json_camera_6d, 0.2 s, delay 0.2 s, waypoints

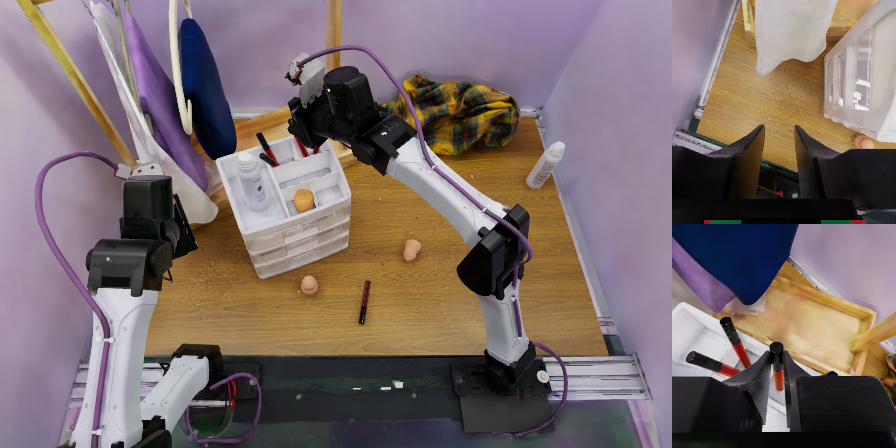R -83 -199 857, -73 -34 59, 63 -69 37, 12. L -296 26 784, -27 -22 94, 93 -33 19, 32. Camera 958, 0 -50 -87
{"right": {"position": [-0.083, -0.199, 0.857], "rotation": [-0.280, -0.641, -0.714, 0.627, -0.686, 0.370], "gripper": 0.012}, "left": {"position": [-0.296, 0.026, 0.784], "rotation": [-0.266, -0.919, -0.291, 0.926, -0.328, 0.187], "gripper": 0.032}}

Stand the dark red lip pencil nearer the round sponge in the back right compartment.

{"right": {"position": [-0.082, -0.191, 0.867], "rotation": [-0.225, -0.620, -0.751, 0.637, -0.677, 0.369], "gripper": 0.000}, "left": {"position": [-0.296, 0.026, 0.784], "rotation": [-0.262, -0.921, -0.289, 0.927, -0.324, 0.190], "gripper": 0.032}}
